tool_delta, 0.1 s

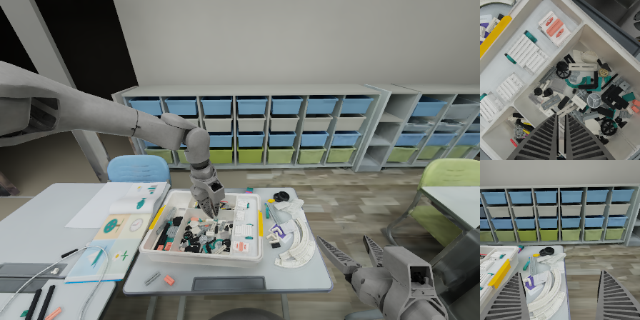R 282 453 287, -1 38 92, 100 0 1, 119. L -107 552 461, 8 100 2, -77 7 -63, 9. Base. Camera 666, 0 55 84, 100 0 0

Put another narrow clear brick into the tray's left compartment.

R500500500500500500500 L483507497500500492495 B500500500
